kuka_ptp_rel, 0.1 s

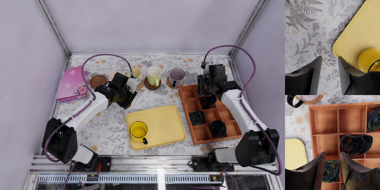R joints 7 78 64 -37 0 0, 338 -265 167, 63 7 -78, 11 -99 0, 32. L joints -30 83 63 -38 8 10, 288 126 133, 40 -37 -84, -67 -74 0, 32. Camera -177 38 976, 52 1 -86, 0 -100 -1

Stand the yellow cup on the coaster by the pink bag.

R: GRIP(31.8)
L: PTP_REL {A1 -1.29, A2 -0.63, A3 -0.42, A4 -0.13, A5 -0.05, A6 -0.04}
L: GRIP(32.5)
